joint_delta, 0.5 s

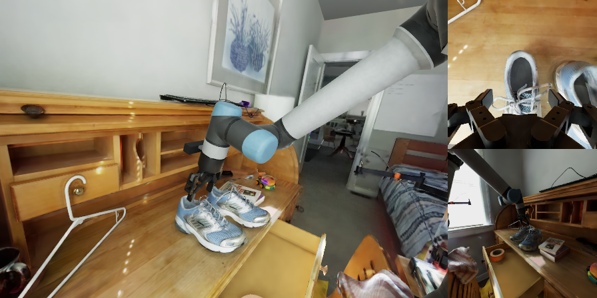R joints -188 -70 112 -146 -88 -10, 609 56 277, 26 0 -97, 3 -100 0, 85. Camera 258 460 571, 55 -80 -24, -81 -58 10

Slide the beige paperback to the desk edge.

R358532462494575324501
